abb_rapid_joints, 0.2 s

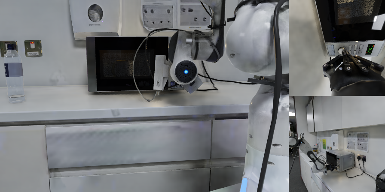R joints 12 18 -22 -130 -159 128 -90, 675 -177 102, 89 -44 -10, 6 -10 99, 3. Camera -352 425 214, 90 -39 -18, -40 -92 -1
MoveAbsJ [12.4,17.9,-22.3,-130.4,-159.3,128.3,-90.4], vmax, fine, tool0;
g_MoveTo 3.3;

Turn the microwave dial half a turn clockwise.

MoveAbsJ [12.5,17.4,-22.4,-134.7,-162.0,123.1,-88.6], vmax, fine, tool0;
g_MoveTo 43.7;
